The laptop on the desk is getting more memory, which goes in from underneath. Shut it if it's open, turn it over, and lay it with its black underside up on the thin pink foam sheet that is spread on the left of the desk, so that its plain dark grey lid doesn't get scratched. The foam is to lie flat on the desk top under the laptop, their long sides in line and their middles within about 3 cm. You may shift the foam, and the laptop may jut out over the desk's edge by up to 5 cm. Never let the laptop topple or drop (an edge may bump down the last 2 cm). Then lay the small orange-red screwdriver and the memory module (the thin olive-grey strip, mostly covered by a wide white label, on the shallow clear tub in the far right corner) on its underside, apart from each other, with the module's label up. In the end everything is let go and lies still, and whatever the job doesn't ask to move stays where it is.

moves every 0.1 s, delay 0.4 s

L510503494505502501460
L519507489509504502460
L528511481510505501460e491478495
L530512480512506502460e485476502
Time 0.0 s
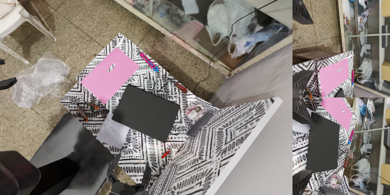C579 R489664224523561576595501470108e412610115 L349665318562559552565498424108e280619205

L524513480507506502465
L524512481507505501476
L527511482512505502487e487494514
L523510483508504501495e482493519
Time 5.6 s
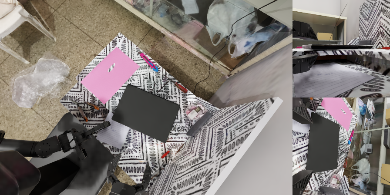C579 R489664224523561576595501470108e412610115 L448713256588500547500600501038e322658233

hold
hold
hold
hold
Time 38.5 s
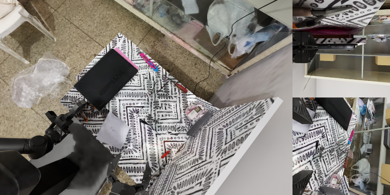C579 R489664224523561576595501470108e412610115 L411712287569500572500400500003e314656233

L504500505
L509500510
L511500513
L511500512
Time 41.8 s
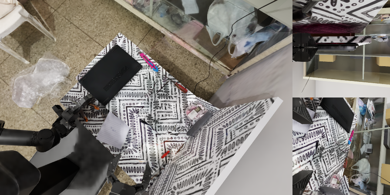C579 R490665223525562575595500468106e413611115 L420712296569500572500400499000e319659242

R507509503497506500469 L481488500498500501500
R511513500495509500482 L478482508497500502500
R512513502495509500493e522517508 L474479511497500503500
R514514502496509500500e524515508 L475478511497500502500
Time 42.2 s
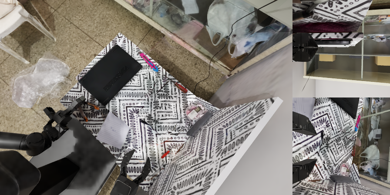C579 R495671222536568564588497453055e419615116 L410708291569502572502400501000e309656241

R515519498495509500500 L475477512497500502500
R514518498495509500500 L475478512497499502500
R517520498495509500500 L476478512497499502500e471479506
R521523496495511500500 L475479511496500503500e470476507
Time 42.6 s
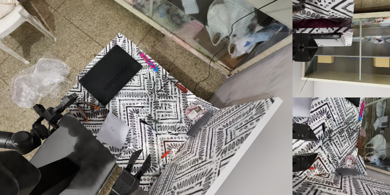C579 R500677221544573553581493442031e425623120 L402701295569507572505400505000e297651245

R518522496496510501500e514518517 L477482510497500502500
R516520497497507501500e514511512 L484486507498500501500
R516518495496506500500 L488491504
R513516495497506500500 L490493503498500501500
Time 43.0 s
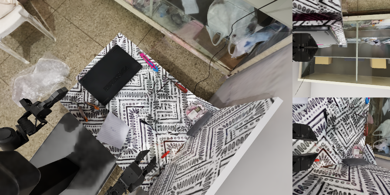C579 R507685218551576539572486432031e430631126 L392692301569513572509401509000e285644250

R510513498498504500500 L492495502
R508510497498503500500e508502504 L494496502
R507508498499503500500e508501502 L496499500
R506507498499502500500 L498500499
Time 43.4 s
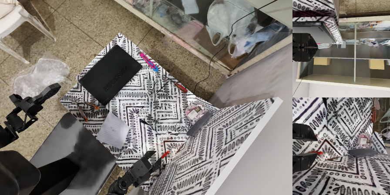C579 R514693215555579529564482425031e434637132 L386687305569516571511401512000e278637254

R504506499499501501500 L498501499
R504504500499501500500 L498501499
R504504499499502500500
R504504499
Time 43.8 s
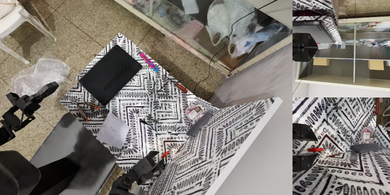C579 R517697213556579524560481423031e436639134 L385685306569517571511401512000e276635255

R503504499499501500500e505499500
R502504499
R501502501
hold
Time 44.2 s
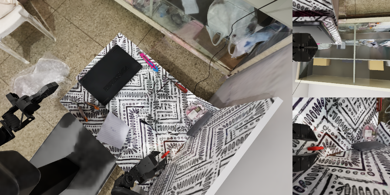C579 R519699213556580521559480422031e437640135 L384685305569517571511401513000e276635255

hold
hold
R505509501
R511517502
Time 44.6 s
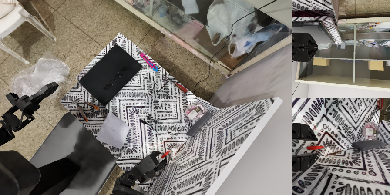C579 R520700213557580520558479421031e438640135 L384685305568517571511401513000e276635255

R513520502
R512519502
R509515502
R506510502
R505508503
R505508503
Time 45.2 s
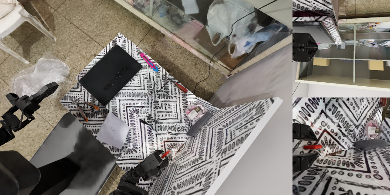C579 R524706213556580520558479421031e441640136 L384685305568517571511401513000e276635255

R504508502
R505507502
R503505502500501500485
R501502501500501500485
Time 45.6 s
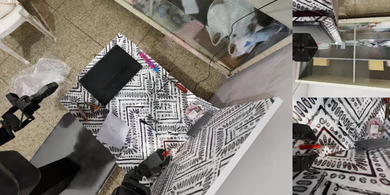C579 R527711214556580520558479421031e443640137 L384685305568517571511401513000e276635255

R499502500500500500473
R499502500500500500480
R499501500500500500489
R499501499500500501489
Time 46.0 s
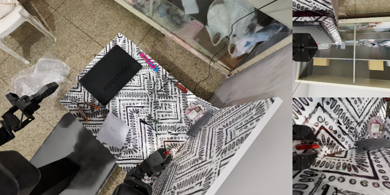C579 R528713214557580520558479421024e444641138 L384685305568517571511401513000e276635255

R499501499500500501489
R497492501
R496481503
R494472510
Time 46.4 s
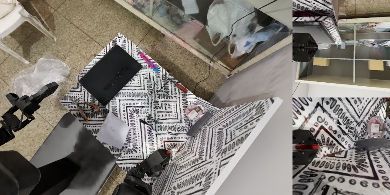C579 R529713214557580520558479421012e444641139 L384685305568517571511401513000e276635255

R492469515
R490472518
R491475517
R496485511
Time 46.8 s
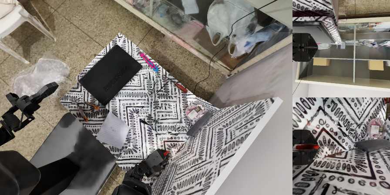C579 R526709215556581519558479421012e444642139 L384685305568517571511401513000e276635255

R501493505
R502498500
R502498500
R502498500
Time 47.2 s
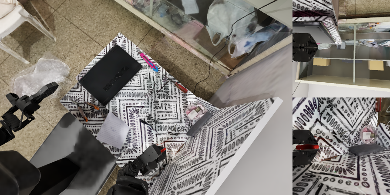C579 R522700221556581520558479421012e442645144 L384685305568517571511401513000e276635255

R502498500
hold
hold
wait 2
R491500509500497500490
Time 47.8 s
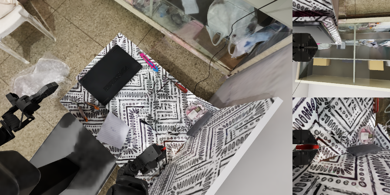C579 R522699221556580520558479421012e442645144 L384685305568517571511401513000e276635255

R482499519500493500490
R475500526500490500490
R475500528500490500490
R474500528500490500490
R475499528500490500490e513497500
R474500528500489500490e514497501
R475500528500489500490
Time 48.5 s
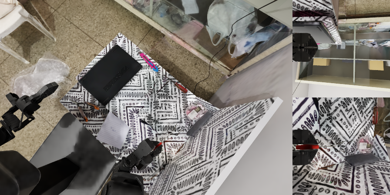C579 R515699229554580525565479427012e443645145 L384685305568517571511401513000e276635255

R483500518500493500490
R484499518500493500490
R479500523500491500490
R474499528500490500490
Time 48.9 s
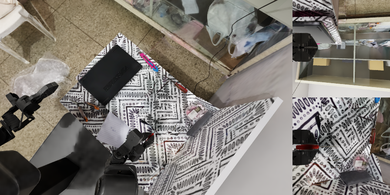C579 R505699240550580532574479437012e447645146 L384685305568517571511401513000e276635255

R483500518500494500490
R484499518500493500490e513498506
R479500523500491500490e517499509
R475500527500490500490
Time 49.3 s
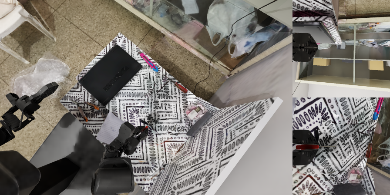C579 R497698248546580538581479445012e450646149 L384685305568517571511401513000e276635255

R484500517500494500490
R484500517500494500490
R479501522500491500490
R474501527500489500490e515500519
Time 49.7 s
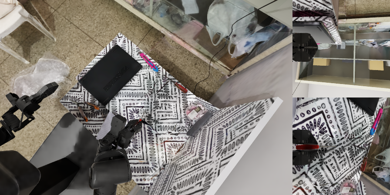C579 R490698257542580543587479454012e454646153 L384685305568517571511401513000e276635255

R485501516499494500490
R485500517500494500490
R479500523500491500490e511500518
R473501527500490500490
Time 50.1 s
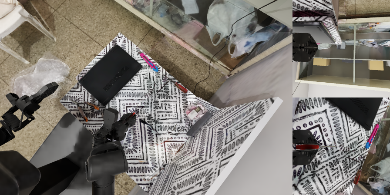C579 R482698266537580548591480464012e456648158 L384685305568517571511401513000e276635255

R485500516500494499490
R483501516500493500490
R478501522499491500490e512498522
R474500527499490500490e512498528
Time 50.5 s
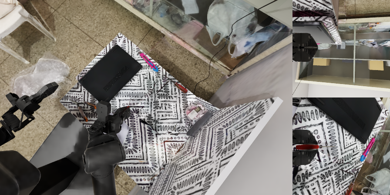C579 R474698274531580551594480474012e460648165 L384685305568517571511401513000e276635255

R486500517500494500490
R485500517500494500490
R478501522500491500490
R473500527500490500490
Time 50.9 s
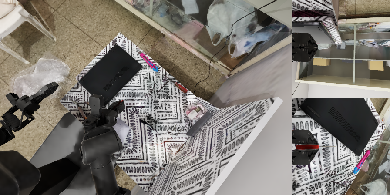C579 R466697283526580554597479484012e463648173 L384685305568517571511401513000e276635255

R484500516500494500490
R484500517500494500490e510494519
R479502522499492500490e511492525
R477500527500490499490
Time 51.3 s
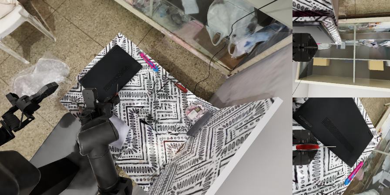C579 R459697291520580557598479495012e466647181 L384685305568517571511401513000e276635255

R485499517500493499490
R484502516500494500490
R478505521500492500490
R482503517500494500490
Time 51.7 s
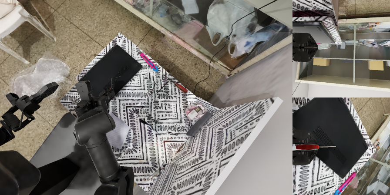C579 R451697300514580558598479505012e468646190 L384685305568517571511401513000e276635255

R488510512500496500490
R490519511
R491522506
R493519503
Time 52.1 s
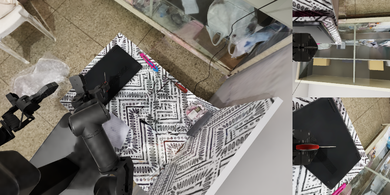C579 R443698308508580560597479515012e469644198 L384685305568517571511401513000e276635255

R497516501
R498513500
R499507499499499500523
R499503499499499500523
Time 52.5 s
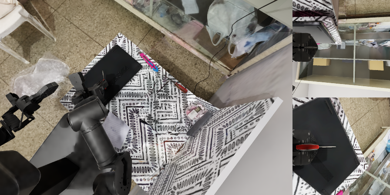C579 R440704312507580560596479517012e468644201 L384685305568517571511401513000e276635255

R500501499500500500519
R499503498500500500508
R499503498
R499503498
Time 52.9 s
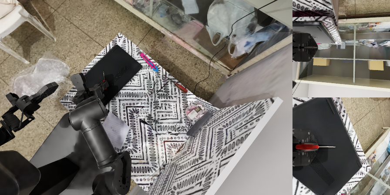C579 R440707312506580560596479518020e467644201 L384685305568517571511401513000e276635255

R500502498
R500502499
R500491499
R501480499
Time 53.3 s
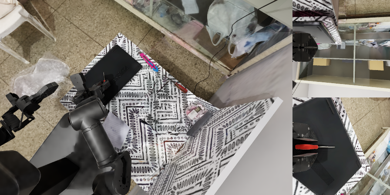C579 R439707313506580560596479518033e467644201 L384685305568517571511401513000e276635255

R507470500500500500514
R513466498501500500514
R515468499502500500510
R514476498
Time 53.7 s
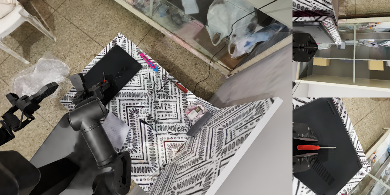C579 R439706311506580559596479518033e468644201 L384685305568517571511401513000e276635255

R508486500
R504493502
R502498501
R502498501
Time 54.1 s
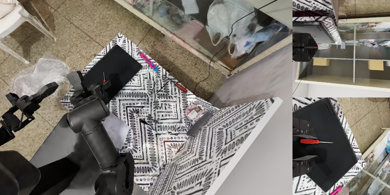C579 R443695310505580559596480519046e470642201 L384685305568517571511401513000e276635255

R502498501
R501498501
R501498501
Re504497502
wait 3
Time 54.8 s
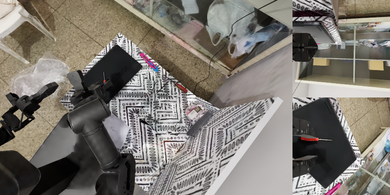C579 R444692310506580560596479519046e471642201 L384685305568517571511401513000e276635255

hold
hold
hold
hold
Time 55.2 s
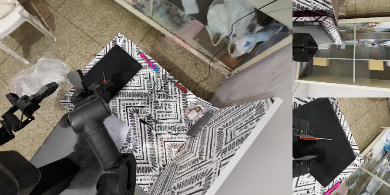C579 R445692310506580560596479518046e472641201 L384685305568517571511401513000e276635255

hold
hold
R505499502500502500500e499501500
R520497507501506501500e499501499
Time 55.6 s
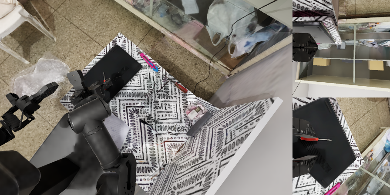C579 R444692310506580560596479518046e472641201 L384685305568517571511401513000e276635255

R541494512503511502500e499502496
R563492514504517503500e499503493
R581492510504521505500e499503491
R596493503505524505500e499503489
R608496490505527505500e499504486
R613501475505529506500e499504485
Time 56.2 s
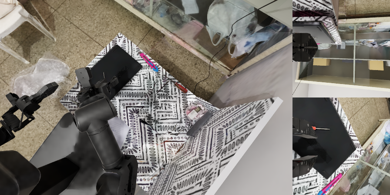C579 R456690313511578561598480507046e472641200 L384685305568517571511401513000e276635255

R615505461505530506500e499504484
R612510446504529505500e499504483
R602514436503527505500e498504483
R589517429502525505500e498503484
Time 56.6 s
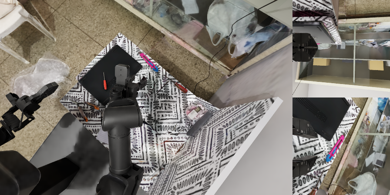C579 R497687312528575560595487472046e472643196 L384685305568517571511401513000e276635255

R573517430502522504500e497503485
R556515437502518503500e497503487
R538513450501513503500e497502490
R521509468500508502500e498501495
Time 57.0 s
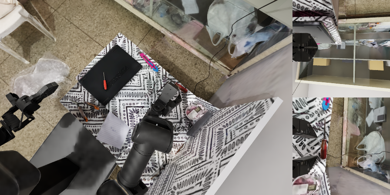C579 R541691290545574549577496436046e472644189 L384685305568517571511401513000e276635255

R508505487500504501500e499501498
R500503497
R499502499
hold
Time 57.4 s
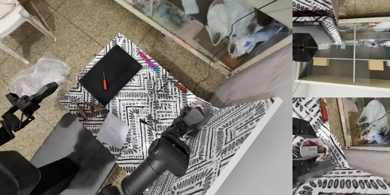C579 R562695267553575540561499421046e471644185 L384685305568517571511401513000e276635255

hold
hold
hold
hold
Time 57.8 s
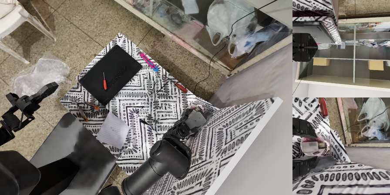C579 R563696265553575539559500419046e471644185 L384685305568517571511401513000e276635255

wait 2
R505510505500500500494
R510520509500501500494
R511525510500501500495
R512523511500502500500
R508518508
R504511508
R504509505
R504510505
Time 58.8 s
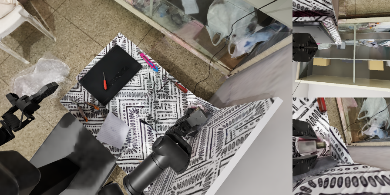C579 R568704267554575538557500418041e472643188 L384685305568517571511401513000e276635255

R502507503
R500503502
R499502501500499500460
R499501501500499500460
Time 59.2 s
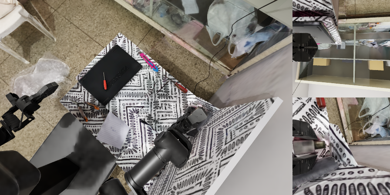C579 R570710269554575537556500417041e473642192 L384685305568517571511401513000e276635255

R499502499499500500470
R499503498499500500477
R499502498499500500477
R499502499499500500477
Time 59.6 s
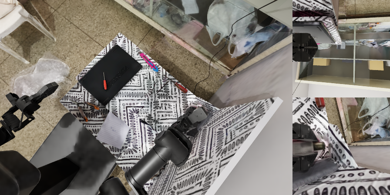C579 R570710271554575538557501418027e474642193 L384685305568517571511401513000e276635255

R499493499
R499483499
R496475501
R494470501
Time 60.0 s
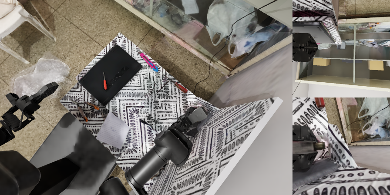C579 R571710271554575538557501418024e474642192 L384685305568517571511401513000e276635255

R489474501
R484478502
R490487503
R498493503
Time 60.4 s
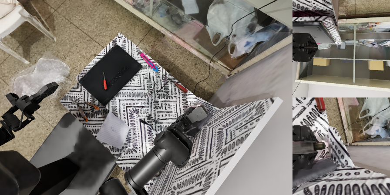C579 R568705270554576537557499418024e473642191 L384685305568517571511401513000e276635255

R502496501
R502496501
R502497501
R502497502
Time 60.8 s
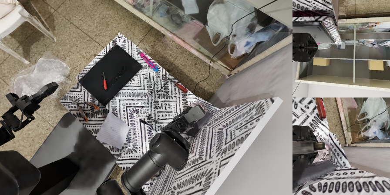C579 R563699270554576537557499418024e471644190 L384685305568517571511401513000e276635255

R501497502
R501497501
R501498501
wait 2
R489499508500497500490
R478499515500493500490
R469502520500490501490
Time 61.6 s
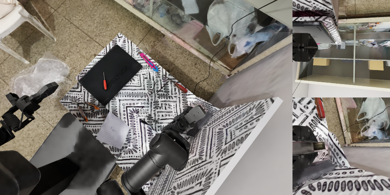C579 R564698270554575537557500418024e470644190 L384685305568517571511401513000e276635255

R468504519499490501490
R469502519499491500490
R468501520499491500490
R466502521499490500490
R467502521500490500490
